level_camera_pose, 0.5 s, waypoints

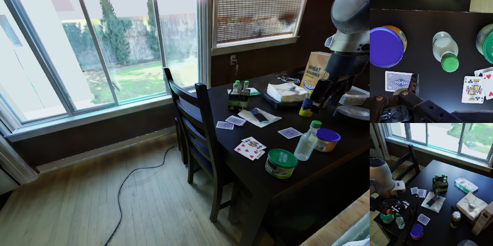R 420 247 419, 0 100 1, -91 0 -42, 88. Camera 462, -4 54 84, 100 8 0
R605562355500600501409500458088

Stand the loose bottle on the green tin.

R605577355500600501409501458050
